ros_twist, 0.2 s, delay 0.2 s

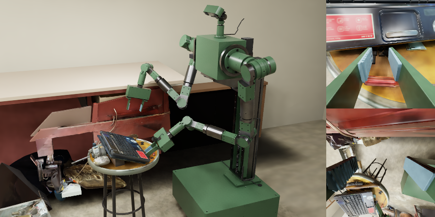R 394 -398 128, 28 1 -96, -96 -3 -28, 86. L 436 33 20, 79 -11 -61, -9 -99 7, 30. Camera 938 1681 909, -32 -88 -34, -94 34 0

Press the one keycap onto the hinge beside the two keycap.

right_twist: {linear: {x: 0.000, y: 0.000, z: 0.000}, angular: {x: 0.00, y: 0.00, z: 0.00}}
right_gripper: {position: 0.086}
left_twist: {linear: {x: -0.027, y: -0.035, z: -0.002}, angular: {x: 0.00, y: 0.00, z: 0.00}}
left_gripper: {position: 0.030}
